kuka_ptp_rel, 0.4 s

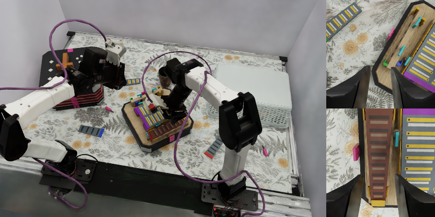R joints 40 100 86 -73 -30 -88, 217 -50 135, -30 39 -87, 78 62 1, 37. L joints -26 67 55 -24 0 -6, 315 154 202, 74 -36 -57, -37 -92 10, 24. Camera -328 -114 988, 56 9 -82, 17 -98 1

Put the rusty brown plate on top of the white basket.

R: PTP_REL {A1 0.00, A2 0.10, A3 -4.23, A4 4.41, A5 0.01, A6 0.02}
R: GRIP(38.1)
L: PTP_REL {A1 0.00, A2 -0.03, A3 -0.08, A4 0.06, A5 0.00, A6 0.00}
L: GRIP(23.8)
